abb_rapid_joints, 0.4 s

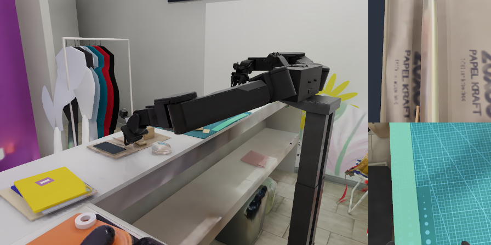R joints -101 59 103 -80 -90 70 39, 427 -248 180, 0 71 -71, 100 0 0, 39. L joints 65 -71 -80 89 86 20 -38, 505 471 26, 61 2 -79, 3 -100 -1, 12. Camera -391 1124 441, 63 -72 -29, -75 -66 0
T_ROB_R: MoveAbsJ [-100.6,59.4,102.7,-79.8,-90.1,69.8,38.8], vmax, fine, tool0;
T_ROB_R: g_MoveTo 39.0;
T_ROB_L: MoveAbsJ [65.3,-71.3,-80.0,89.4,86.4,19.5,-38.0], vmax, fine, tool0;
T_ROB_L: g_MoveTo 11.8;

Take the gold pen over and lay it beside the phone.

T_ROB_R: g_MoveTo 40.2;
T_ROB_L: MoveAbsJ [64.8,-71.0,-80.1,88.7,86.8,18.6,-37.6], vmax, fine, tool0;
T_ROB_L: g_MoveTo 0.0;
